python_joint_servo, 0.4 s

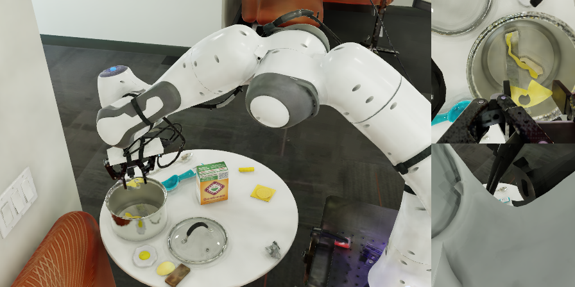R joints 5 53 -17 -80 15 127 34, 712 -99 156, -5 0 -100, 77 64 -3, 51. Camera 188 701 973, 27 -76 -59, -94 -33 0
arm.servo_j([0.082, 0.921, -0.294, -1.389, 0.269, 2.222, 0.586])
arm.gripper.move(0.051)

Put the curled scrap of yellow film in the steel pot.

arm.servo_j([0.040, 1.105, -0.244, -1.304, 0.286, 2.366, 0.538])
arm.gripper.move(0.011)
